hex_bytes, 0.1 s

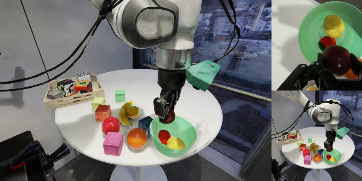R 99 272 324, 3 100 0, -62 2 -78, 52. Camera 400, 0 48 88, 100 1 0

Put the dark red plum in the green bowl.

82F7F185D8037FA80FDDF
